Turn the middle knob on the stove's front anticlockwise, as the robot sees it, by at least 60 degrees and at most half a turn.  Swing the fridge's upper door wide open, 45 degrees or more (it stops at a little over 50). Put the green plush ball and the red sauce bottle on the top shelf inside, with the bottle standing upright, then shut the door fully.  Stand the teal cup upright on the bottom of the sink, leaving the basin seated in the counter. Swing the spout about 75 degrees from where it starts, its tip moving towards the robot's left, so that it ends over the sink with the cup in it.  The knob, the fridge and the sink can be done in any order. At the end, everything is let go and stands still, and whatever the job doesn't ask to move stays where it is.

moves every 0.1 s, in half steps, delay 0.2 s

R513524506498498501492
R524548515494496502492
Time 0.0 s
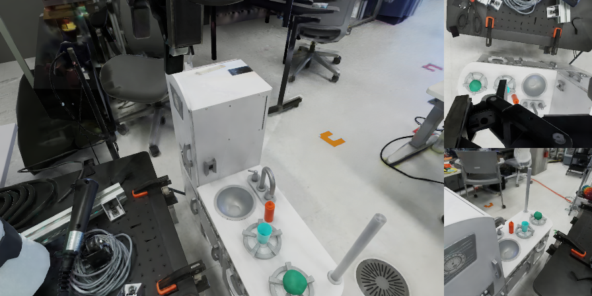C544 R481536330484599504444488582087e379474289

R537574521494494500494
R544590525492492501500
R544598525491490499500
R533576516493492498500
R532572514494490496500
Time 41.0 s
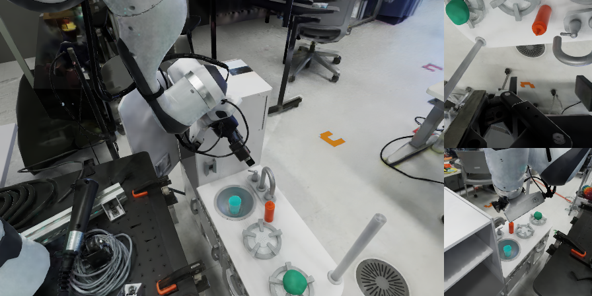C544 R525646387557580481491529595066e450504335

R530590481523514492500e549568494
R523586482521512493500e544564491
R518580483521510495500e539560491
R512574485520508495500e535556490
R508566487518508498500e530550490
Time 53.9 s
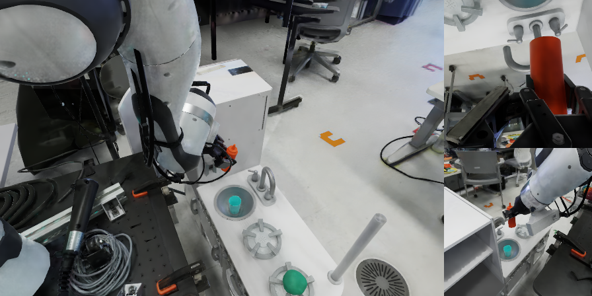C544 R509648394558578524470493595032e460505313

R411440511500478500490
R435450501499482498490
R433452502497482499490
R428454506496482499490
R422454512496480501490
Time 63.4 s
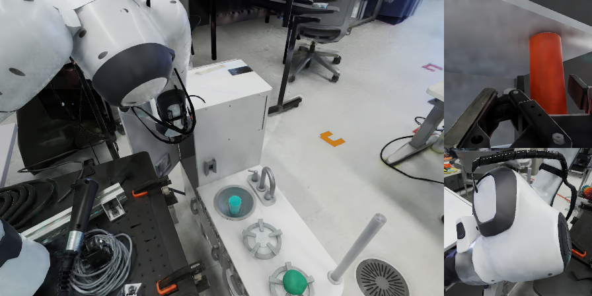C544 R474648462545556569416500555052e462528339

R479478446493498504500
R479478433489496506500
R476482424484494510500
R474484418481492513500
R472486417479490513500
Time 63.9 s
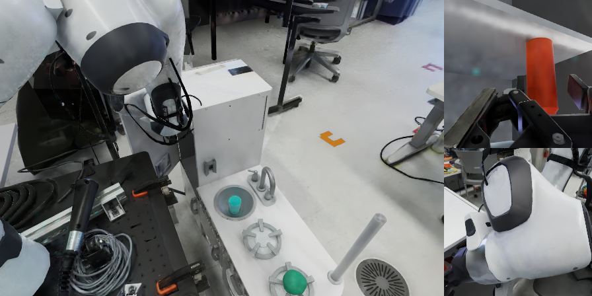C544 R470646456543559569415500553052e461523337

R472490417477488512500
R472492417474488511500
R472494417473486509500
R470492417473486509500e488454464
R469490415476486510500e486454465
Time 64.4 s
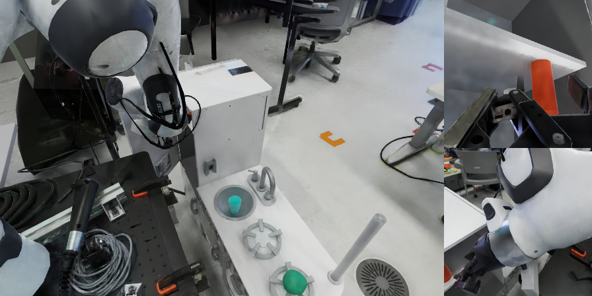C544 R466645442533571562413498549052e459514331

R476490436481490506500
R478490442485492505536
R478488448487492505536
R474488450487492506533
R478488453487494506524
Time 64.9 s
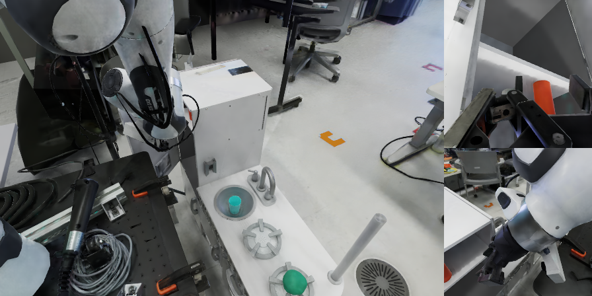C544 R462644430526580554411498546059e456507328

R483490462491494503515
R479480463494500502507
R474472462499506503500
R477476470e493476467
R483478481e498484469
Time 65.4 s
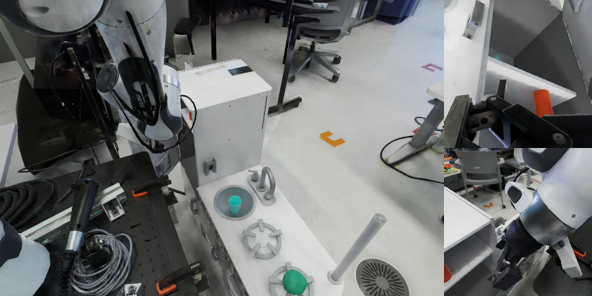C544 R460643423524583550411497546088e453502326

R489486491
R491490499
R491492503
R491492505
R493494504
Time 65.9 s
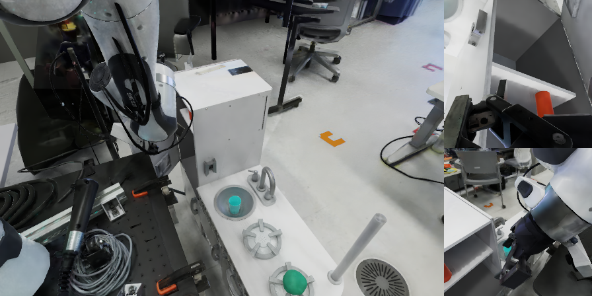C544 R458641419524584549413496548088e452499324

hold
hold
hold
hold
hold
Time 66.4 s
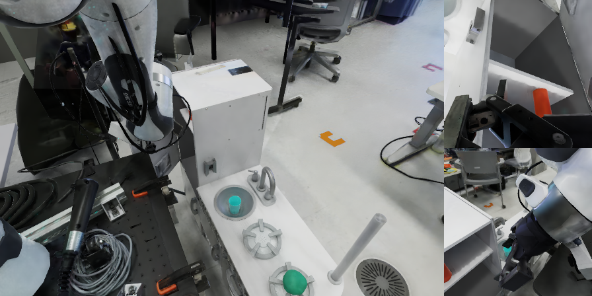C544 R457639419524583550413496548088e452499322

R499504503
R499504503
R499504503
R499504503
hold
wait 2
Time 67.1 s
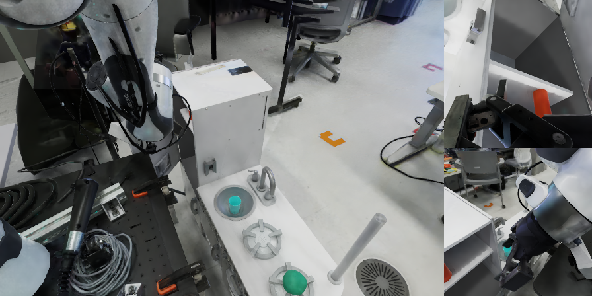C544 R457640419524583550412497548088e452499322

R503498503
R503498503
R503498503
R503498503
hold
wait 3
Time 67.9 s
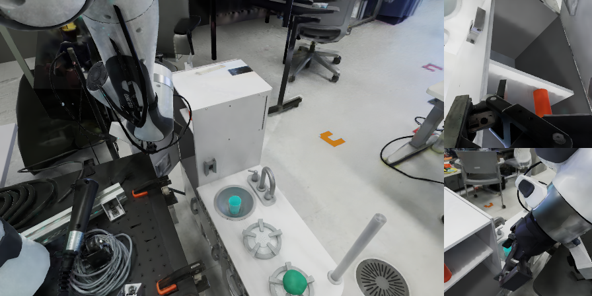C544 R458640419524583550412497548088e452499322

hold
R499502498e502502499
R507504496e504504499
R516508490496502501500e507506496
R528514484492504503500e511510494
R542522475489508504500e515512493
R552530467487508505500e518516492
R561534462485510505500e522520490
R568538458484510508500e524522490
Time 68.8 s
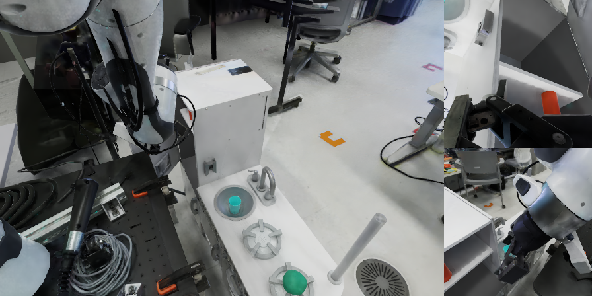C544 R462641418526585546414498551088e454500321

R574540451482512510500e525526487
R581544447483512512500e527528487
R586546443483512512500e528530484
R591550437485512511500e530532483
R595552432486512513500e530534481
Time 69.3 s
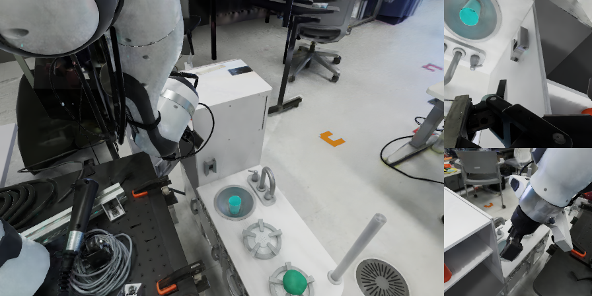C544 R476648409526590534418502558088e458504319

R599554426486512513500e530536481
R604554420488512515500e529536480
R606554415490512514500e529538480
R608554408491512511500e528538478
R610554401493512511500e526538478
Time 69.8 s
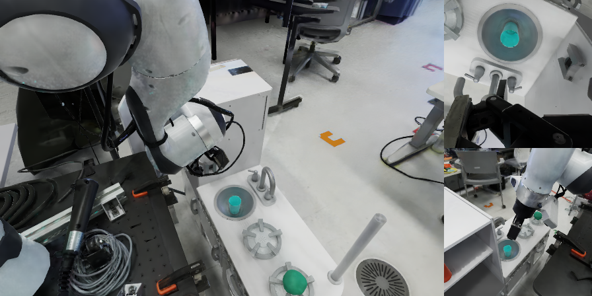C544 R496657394522595521424503565088e463510314

R610554395492512509500e526538478
R607554387494512506500e525538479
R606552384495510504500e523538480
R602548379495510504500e521538480
R597546376496510501500e519536481
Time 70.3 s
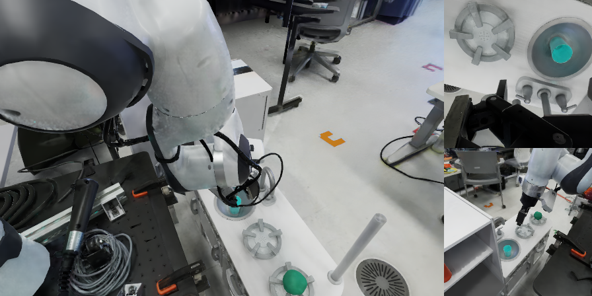C544 R518666373517598513430503572088e467516309

R593542375496508499500e517534482
R585538376495508498500e515532482
R577534379495506498500e515530482
R570530383494506496500e512528485
R562526390494506496500e511526488
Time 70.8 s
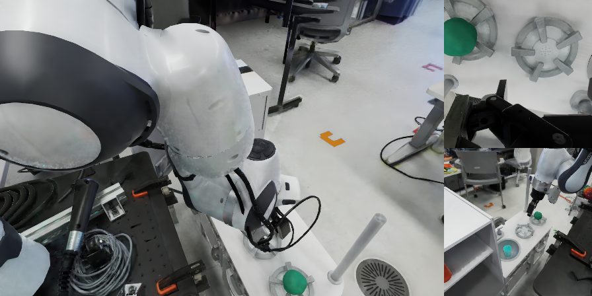C544 R536673347517598508436505576088e471521304

R553522402496504495500e509524490
R545518415496504495500e508520493
R536514431496502495500e507518496
R526512447496502495500e506514498
R518508466e504510501
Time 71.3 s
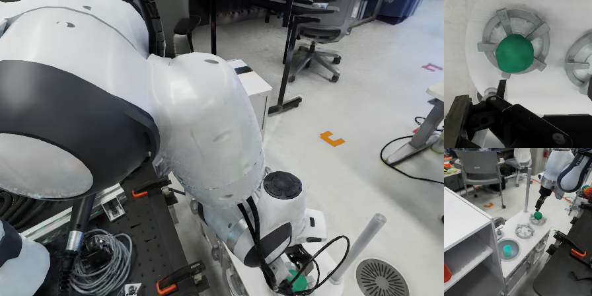C544 R548677325519598504439509579088e472525301

R509506484e503508503
R505504496
R502502499
R502502499
hold
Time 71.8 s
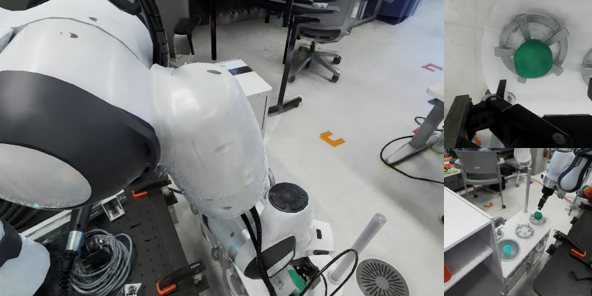C544 R550678321520598503440510579088e473527300

hold
hold
hold
hold
hold
hold
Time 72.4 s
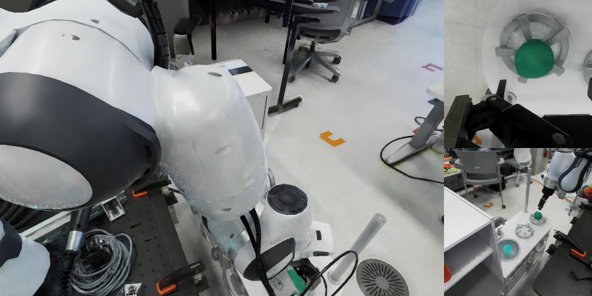C544 R550679320521598503440510579087e473527300

hold
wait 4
R506522500
R511544501
R517572501
R522594501499500503500
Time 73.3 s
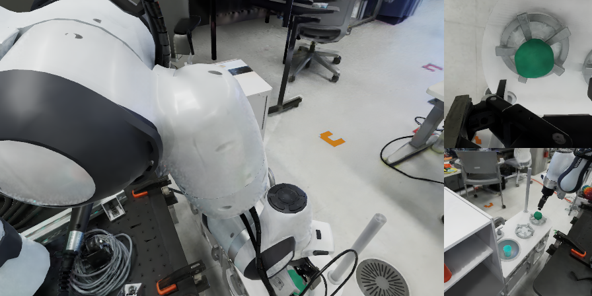C544 R550679320521598503440511579087e473528301

R522582503
R525584504
R527584504
R526578502
R522574501
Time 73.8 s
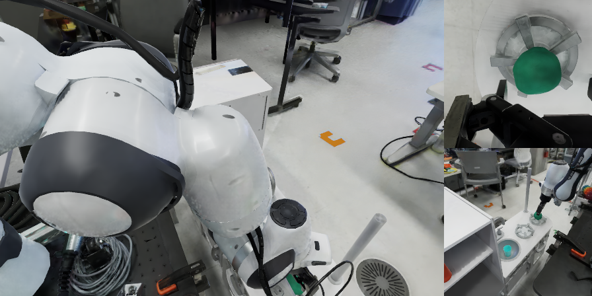C544 R552692320520598503440510579087e476540301

R520562502
R517552501
R513536502
R509522501
R504512501
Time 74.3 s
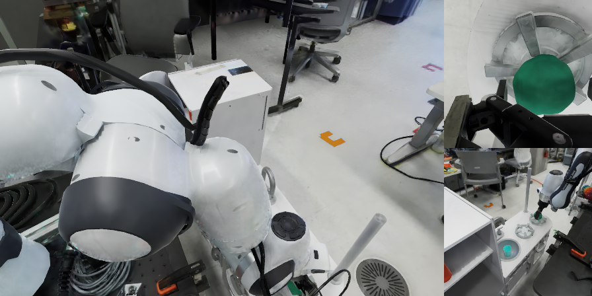C544 R555704321521598503440511579087e477552301

R503506501
hold
hold
R497502503501502502460
R497502503503502501460
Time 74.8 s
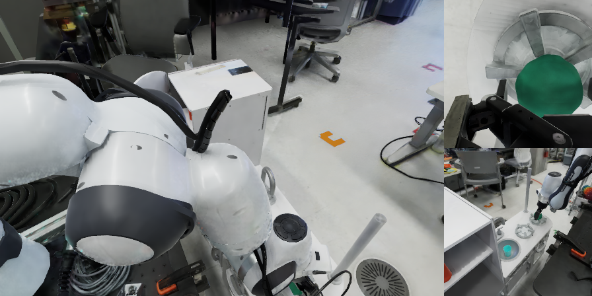C544 R556705320521598502440511579087e477554302

R496502501503500501460
R497500499501500502460
R499500498500500500460
R501498497502500499460
R499498498502500499460
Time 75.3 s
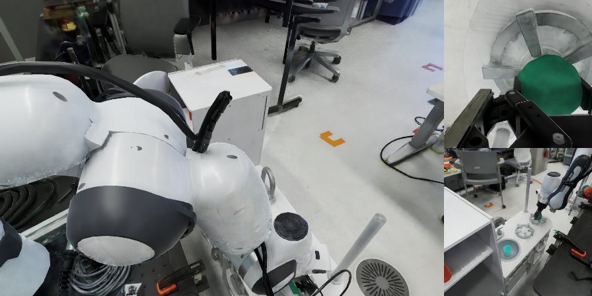C544 R556706321520598502440511579058e477555302

R499498498502500499460
hold
hold
hold
hold
